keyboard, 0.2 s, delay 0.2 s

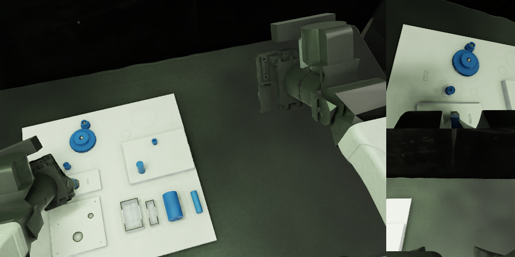R 158 592 394, -19 66 72, 97 1 24, 74. L -277 781 281, 2 70 71, 92 -29 26, 10. Camera 819, -1 88 48, 100 1 0

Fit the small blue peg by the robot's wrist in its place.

L> w1 k2 j3 x10
